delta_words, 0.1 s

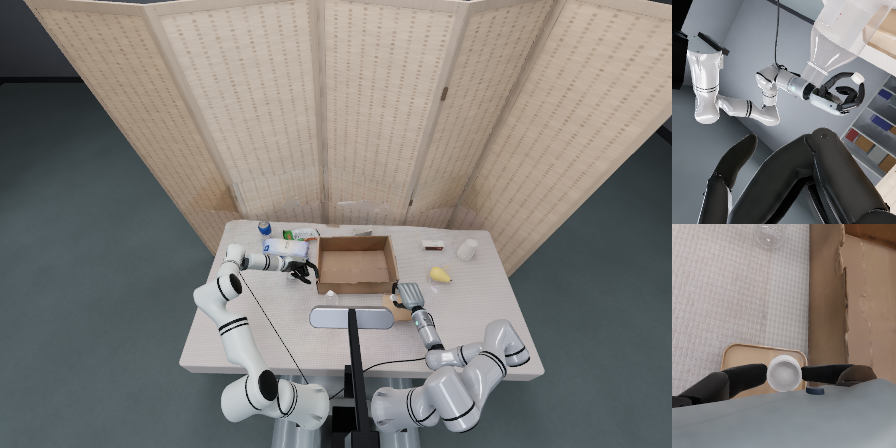R 224 1076 466, -53 83 20, -5 -26 96, 25, tips 2 103 112, -14 123 141, -18 80 87, -32 84 75, -49 86 65. L -103 978 500, 85 3 -53, 44 52 73, 46, tips 19 90 124, 42 129 144, 31 82 79, 47 86 69, 60 82 57. Camera 1229, -1 78 62, 100 1 0

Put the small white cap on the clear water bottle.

R left 12 up 19 away 9 tipaway 5 ccw 1 tipleft 7 close 25 L right 34 down 2 away 3 tipnear 5 tipright 3 close 1
